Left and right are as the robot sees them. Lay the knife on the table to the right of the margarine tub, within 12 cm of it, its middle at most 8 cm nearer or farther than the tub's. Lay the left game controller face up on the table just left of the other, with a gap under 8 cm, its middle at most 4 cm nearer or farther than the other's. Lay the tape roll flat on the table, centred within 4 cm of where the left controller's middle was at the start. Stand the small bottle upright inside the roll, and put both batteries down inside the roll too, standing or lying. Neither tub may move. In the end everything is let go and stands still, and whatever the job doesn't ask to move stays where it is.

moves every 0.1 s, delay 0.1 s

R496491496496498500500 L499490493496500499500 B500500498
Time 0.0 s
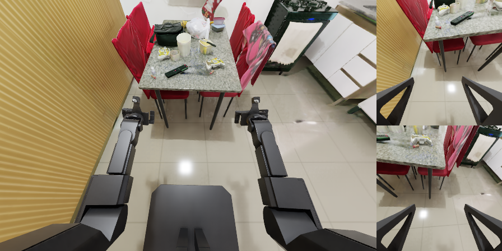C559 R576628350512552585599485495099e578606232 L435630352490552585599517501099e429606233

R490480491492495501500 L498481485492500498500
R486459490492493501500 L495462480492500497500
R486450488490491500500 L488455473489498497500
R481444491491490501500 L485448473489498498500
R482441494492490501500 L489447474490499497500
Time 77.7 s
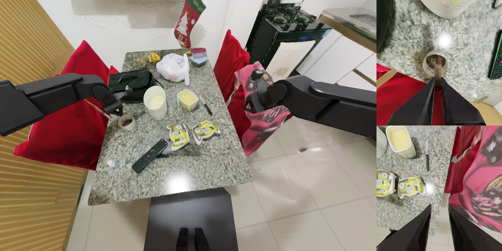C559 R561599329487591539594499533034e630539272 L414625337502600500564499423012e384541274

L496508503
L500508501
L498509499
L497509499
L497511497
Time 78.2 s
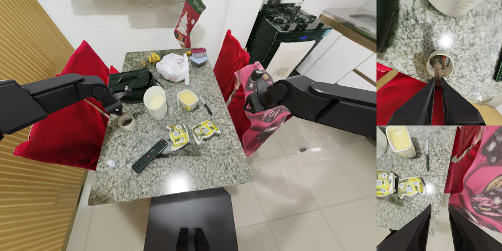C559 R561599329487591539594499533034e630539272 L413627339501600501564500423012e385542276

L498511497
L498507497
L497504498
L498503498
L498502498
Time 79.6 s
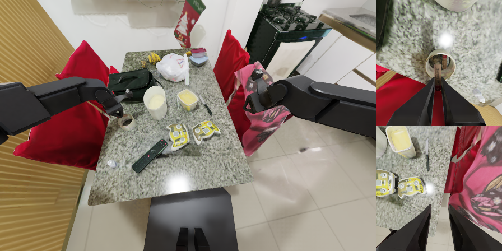C559 R561599329487591539594499533034e630539272 L411631339498600502564502424012e387543276

L508521495503502503490
L510524495501502501490
L505524499
L500523498
L495518498
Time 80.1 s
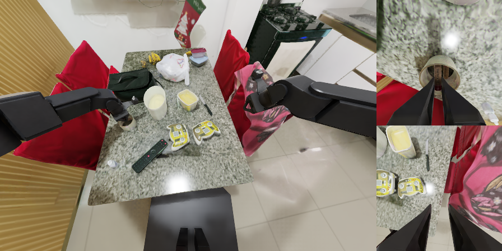C559 R561599329487591539594499533034e630539272 L414641339494600508563510423012e389548278

L496513498
L500507498496500498490
L502503496493500495490
L500500499494498494490
L499500499494498495490
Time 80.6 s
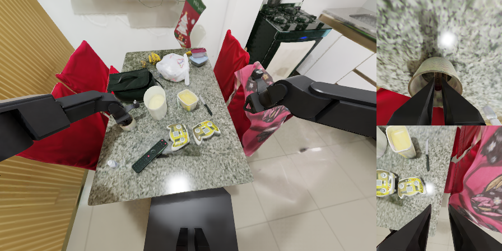C559 R561599329487591539594499533034e630539272 L414647337499600501563502422012e392551280

L499499501497499498514
L498499502499499500508
L500498501500499500506
L499498501
L500498500
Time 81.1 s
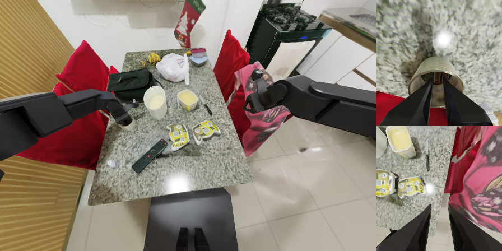C559 R561599329487591539594499533034e630539272 L414647337501600497564497423021e394551281

hold
L499495501
L498492502
L499488502
L499484502
L498471504
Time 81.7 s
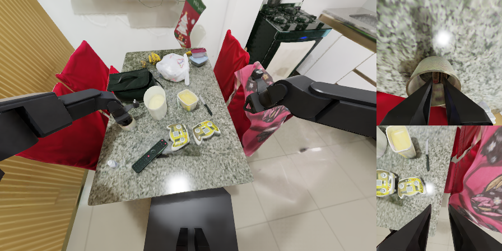C559 R561599329487591539594499533034e630539272 L415646336501600495563495422021e393551280

L493461503
L491462494506491499500e471486471
L495469484508484499500e467491460
L500483469506484498500
L503492468506486499500
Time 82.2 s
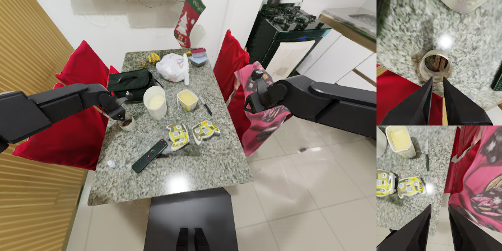C559 R561599329487591539594499533034e630539272 L413633334500600502575501434021e384546272

L506491471507485498521
L504490472507484498521
L502490471507485499512
L501490472507485499500
L502490471506485498500
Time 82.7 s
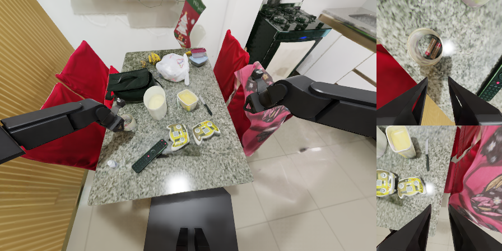C559 R561599329487591539594499533034e630539272 L414632320498599514592507462041e376546258

L501490472506484499500
L500490472507484500500
L502490472507484499500
L502490471506484499500
L501490473507485499500
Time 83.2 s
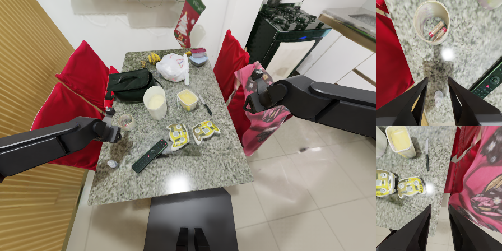C559 R561599329487591539594499533034e630539272 L415631307492597524599509494041e373547249

L502490474507484499500e497506479
L500490473506484500500e498509478
L504491475507484499500
L506492475506484498500
L511494476507485497500
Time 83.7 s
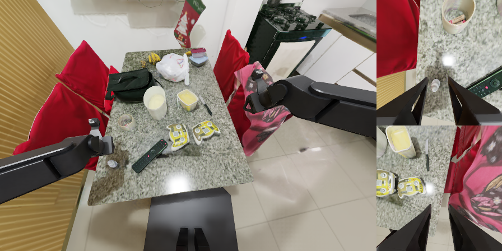C559 R561599329487591539594499533034e630539272 L412628293481593531595510528041e372552239

L511494477507484497500
L511494475507484496500
L510493477508484497500
L505503481506485497500
L504511491505489497500
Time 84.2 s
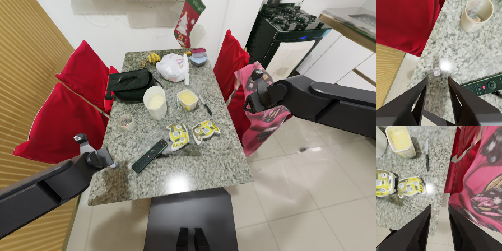C559 R561599329487591539594499533034e630539272 L414627280472589535583504555041e376564225

L496512494503491499500
L494506498502494501500
L493505501501497501500e505506491
L495505505
L495509500
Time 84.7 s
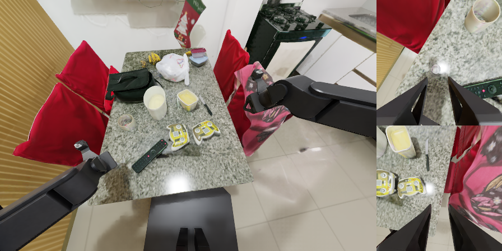C559 R561599329487591539594499533034e630539272 L415632279471588537578500563041e381572217

L495508501
L495507502
L495507502
L496506502
L496503501
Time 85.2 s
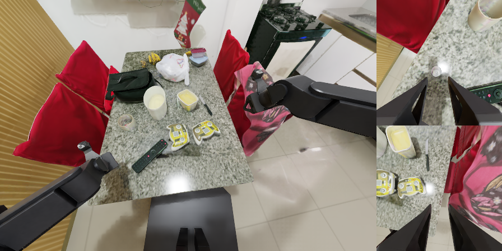C559 R561599329487591539594499533034e630539272 L414635280471588536578500563041e382574216

L497501500
hold
hold
hold
L495506502
L492513505
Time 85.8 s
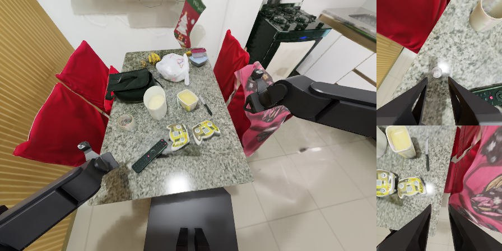C559 R561599329487591539594499533034e630539272 L413636280471588537578500563041e382574215

L491515503499498501500
L491512501
L495508503
L496506503
L498503502e504504496
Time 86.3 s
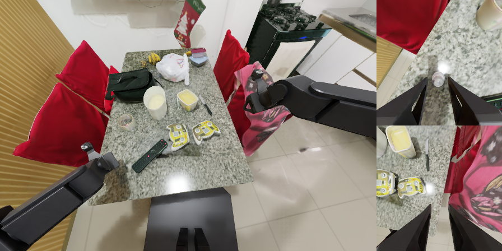C559 R561599329487591539594499533034e630539272 L410642281470588536577501564041e384575214

L499500502e503503496
L499499501501499499470
L499499499500499499470
L498499499500499500484
L500499500500500500492
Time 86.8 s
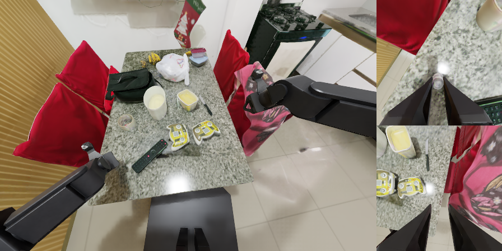C559 R561599329487591539594499533034e630539272 L410643282470588537577500564021e385577213

L500499500500499500492
L500499500500500500492
L503487499
L506475496
L507472515
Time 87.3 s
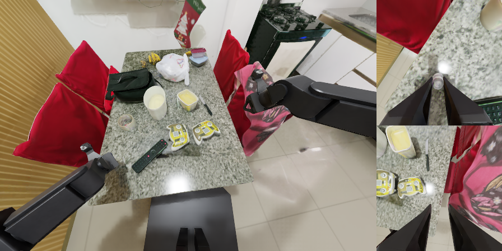C559 R561599329487591539594499533034e630539272 L410643281469589534575501566021e385577213

L503475532502503501490
L496477540503502503490
L493482537502502503490
L491487534500501503490
L490486536
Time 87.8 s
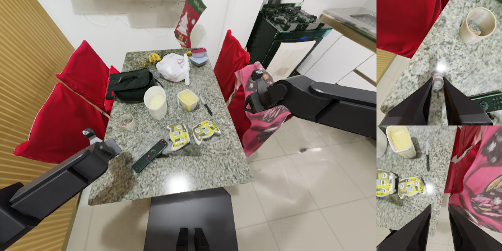C559 R561599329487591539594499533034e630539272 L414633294472589536576498565021e383575228

L490486536500501503490
L490486535500501503490
L488486534500500503490e500490527
L489486534500500503490e502491526
L492489534
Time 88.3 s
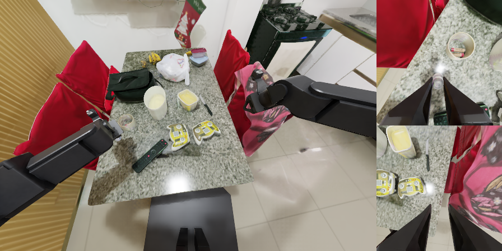C559 R561599329487591539594499533034e630539272 L413627311472589536577499564021e384572244

L497490535
L498490536
L499491536
L498490535
L498495531
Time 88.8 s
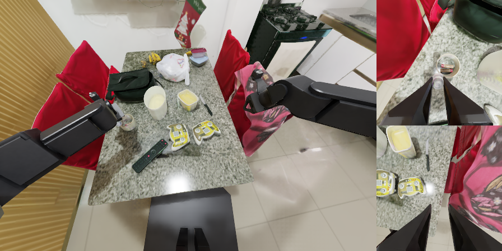C559 R561599329487591539594499533034e630539272 L412622329471588536577499564021e386568257

L498500526
L499504520
L499502517e509504509
L498500512e507504505
L499504505
